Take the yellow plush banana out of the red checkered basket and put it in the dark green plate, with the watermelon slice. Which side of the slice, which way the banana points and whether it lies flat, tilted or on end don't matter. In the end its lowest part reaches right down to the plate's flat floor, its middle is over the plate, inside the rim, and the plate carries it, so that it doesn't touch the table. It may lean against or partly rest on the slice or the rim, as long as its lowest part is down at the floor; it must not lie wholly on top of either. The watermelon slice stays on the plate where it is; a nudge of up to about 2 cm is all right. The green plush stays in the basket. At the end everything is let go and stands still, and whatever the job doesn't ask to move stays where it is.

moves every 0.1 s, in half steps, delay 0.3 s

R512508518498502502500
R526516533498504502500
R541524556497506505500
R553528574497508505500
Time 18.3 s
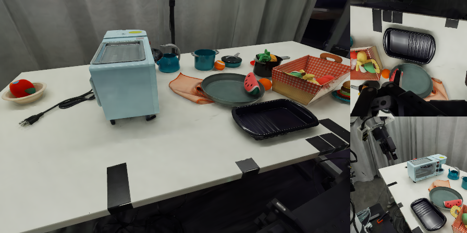C538 R552500319520595524410527467088e613444209

R559530581497508503500
R559532583497508503500
R559532583497508503500
R559532583497506503500
R545522564
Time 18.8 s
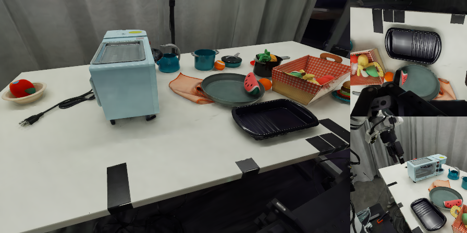C538 R559505328517596521407523471088e611442212

R545522566498504502500
R548522569498506502500
R556524578497506503500
R547518565
R548518569496504501494
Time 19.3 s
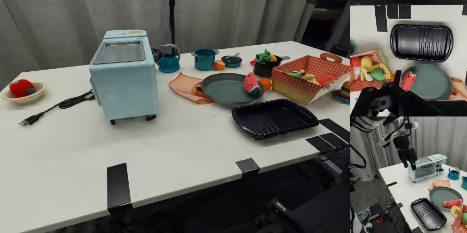C538 R568511340515597518405519475088e607437219

R548518575498506500494
R554520584497506503500
R544514570
R547516574496504501500
R550516579496506501500
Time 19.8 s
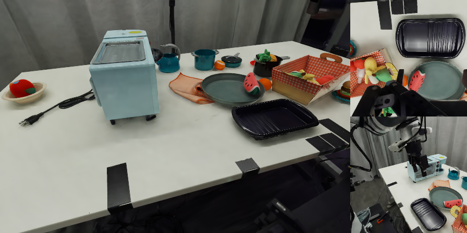C538 R577516351513598515403516480082e604433227

R556520586497506503500
R547516574
R550518577498504500500
R550520579496506501500
R556522586497506503500
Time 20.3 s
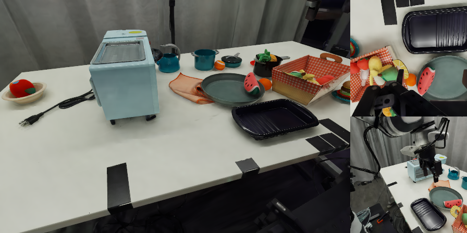C538 R585521362511599512402512484083e602430239

R547516574
R548518575497504503500
R548520579497506503500
R552522587497508505500
R541518573497506505500
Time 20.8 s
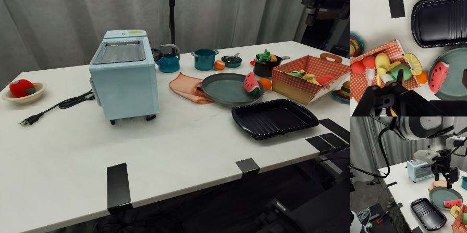C538 R594526373510599509401511488083e601428252

R542522577495506507500
R543522581495506507500
R548524588496506509500
R541518575497506507500
R544522576497508507494
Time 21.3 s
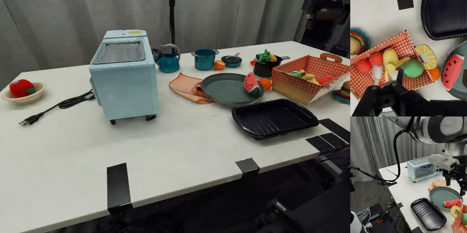C538 R602531383508599506401509493083e600428265

R544526580496510509494
R550530587494510510495
R541524573496508509500
R543528572495506507500
R543532572493506508500
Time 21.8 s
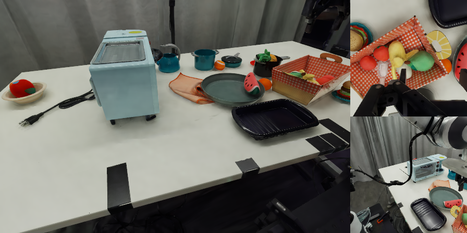C538 R610536395505600504400505499076e599431278

R546536578493506508500
R539528563495504505500
R539538563495502505500
R534540560
R533540558
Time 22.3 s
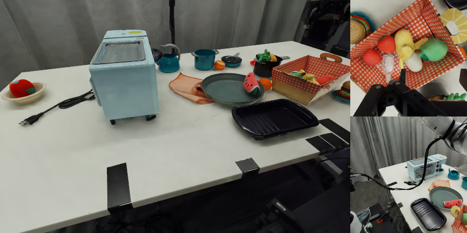C538 R618543406502600502400502504076e600436292

R530538553
R524526542
R516522535
R513518530
R510516526
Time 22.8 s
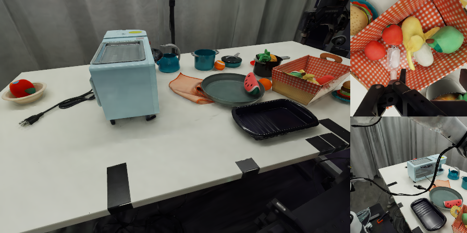C538 R625551414501600500400501505076e601443303

R510514525
R510512525
R510512525
R510512525
R508512525
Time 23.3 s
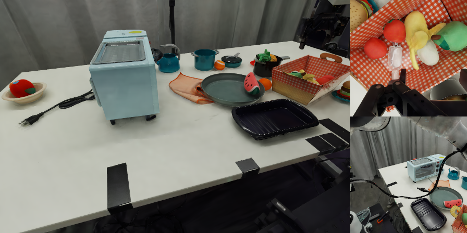C538 R626556417501600499400501505076e602446308

R507506523
R505502521
R502498520
R502496518
R502494518
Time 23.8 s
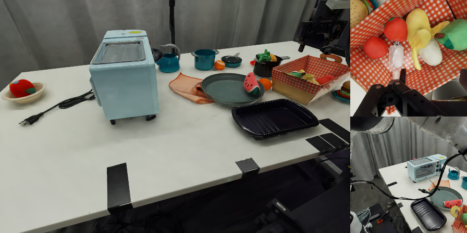C538 R627559418501600498400501505076e602448310

R503496514
R502498510
R499500504
hold
hold
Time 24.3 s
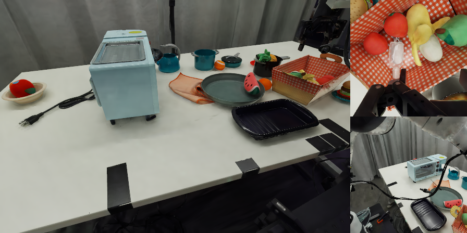C538 R628558420500600500400500505076e602449310

hold
hold
hold
hold
R499520494500492500500
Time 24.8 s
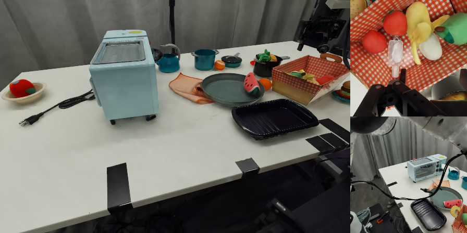C538 R628558420500600500400500505076e603449311

R496540491500484500500
R493568487500472500500
R492588481500464498500
R494598481502472498500
R496592482502482498500
R499576486502490498500
R501560487
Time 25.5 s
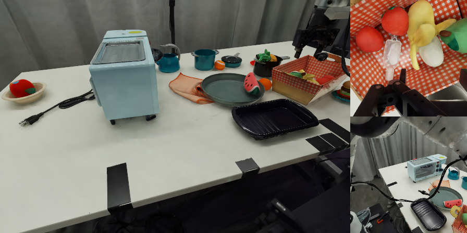C538 R627567420499600500400499492076e603451313

R502546491
R500538492
R500528492
R498524492
R498522492
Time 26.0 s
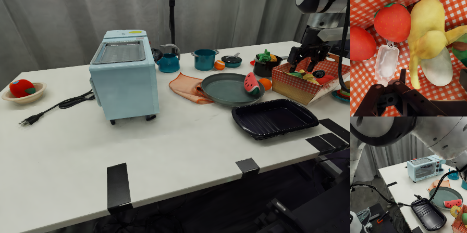C538 R627581419500600500401500486076e604456317

R498520492
R498522492
R498522492
R498520492
R498514492500500500460
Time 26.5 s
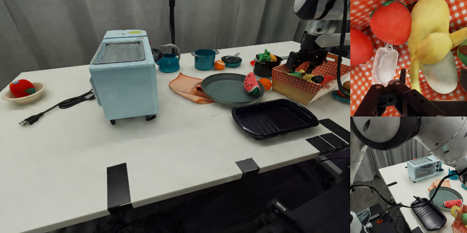C538 R627585419500600500401500486076e604458319

R499508494500500500460
R499502494502500500460
R499500496502500500460
R499500496502498500460
R499500494500498500460
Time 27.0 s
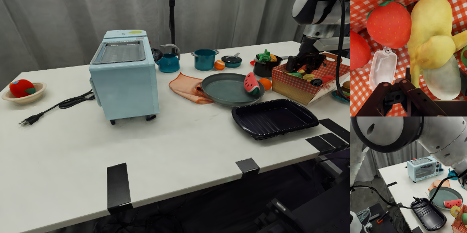C538 R627588418500600499401500486058e604459320

R499502494500498500468
R498502492500500500469
R499500494500500500469
R499500494500500500469
R499498494
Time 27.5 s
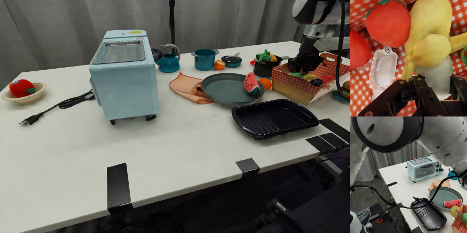C538 R627588418500600500401500486032e604459320

R499498494
R497498497
R497496497
R497496497
R500496498
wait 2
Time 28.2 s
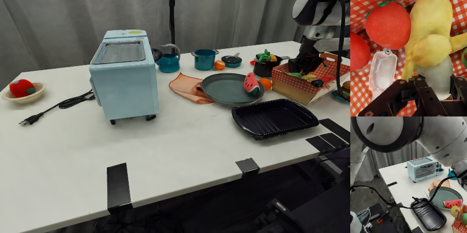C538 R627588418500600500401500485032e604459320

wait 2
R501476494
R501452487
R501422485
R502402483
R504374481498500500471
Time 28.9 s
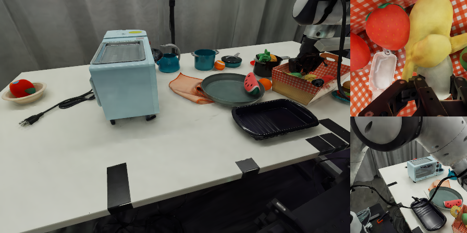C538 R626587418500600500401500486031e604457319

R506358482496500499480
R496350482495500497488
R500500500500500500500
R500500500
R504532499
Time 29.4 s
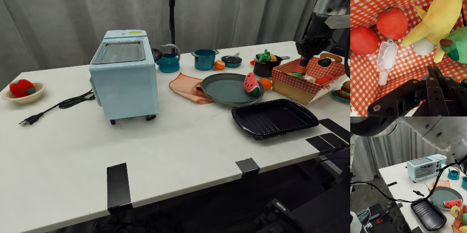C538 R625567417498600502401498486003e604450311

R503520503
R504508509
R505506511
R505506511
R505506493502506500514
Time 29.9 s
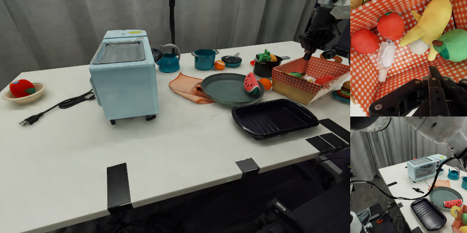C538 R624564416497600502401498485000e603447308

R505508474504512501514
R503510448507518503529
R501504430509524504520
R500496436507520503518
R500490434507520503527
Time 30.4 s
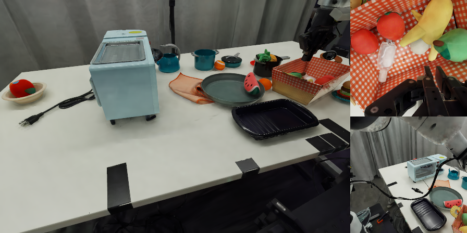C538 R624565415497600503401498487014e603446307

R499490439507518503518
R500492443507518503518
R501494449505516503508
R503492456505514503513
R502492463504514501514
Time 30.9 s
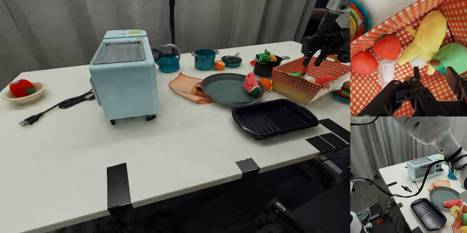C538 R624566406496600508400497496047e603441301

R503492469504512501511
R502494471502512502500
R502494471502512502500
R502494473502512502500
R503494479502510502500
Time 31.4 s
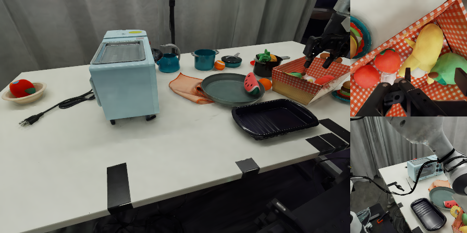C538 R624566400496599511400496502065e603438296

R503492485502508502500
R502492491502506502500
R503492493
R503492495
R503494495
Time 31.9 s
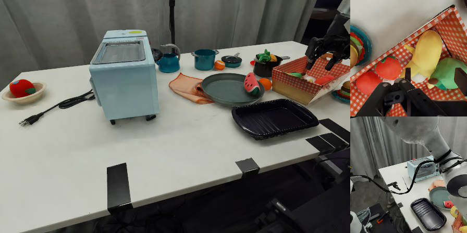C538 R624567397496599512400495505064e603437293

R503494495
R502496498
hold
hold
hold
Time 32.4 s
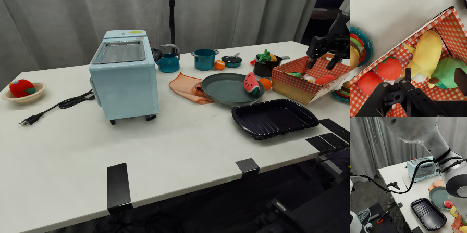C538 R624566396496599513400495507064e603436292

hold
R494526501501500504500
R488552501502502508500
R486574503501500506500
R488590509501498504500
R492572512
